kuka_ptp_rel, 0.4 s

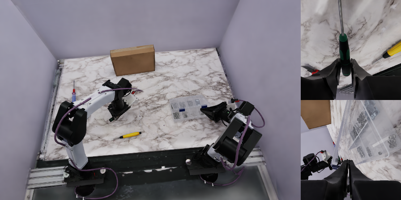R joints -45 79 30 -18 -60 26, 252 -339 96, 75 48 -46, -39 -24 -89, 0. L joints -34 110 79 -59 0 21, 275 146 60, -1 1 -100, -81 -58 0, 17. Camera -129 -25 949, 48 -3 -88, -9 -100 -2

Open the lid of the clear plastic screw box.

R: PTP_REL {A1 5.15, A2 0.49, A3 5.95, A4 1.83, A5 2.55, A6 8.40}
L: PTP_REL {A1 2.21, A2 2.21, A3 3.06, A4 -1.26, A5 0.06, A6 -8.08}
L: GRIP(1.8)
